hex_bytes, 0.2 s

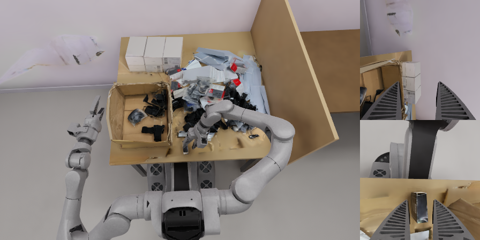R 28 1245 391, -34 91 -22, -93 -36 -3, 53. L -434 976 541, 3 29 96, 4 -96 29, 79. Camera 1330, -2 91 41, 100 2 0

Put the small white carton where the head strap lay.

7217DA6317CC78F9328CE800800800800800800550
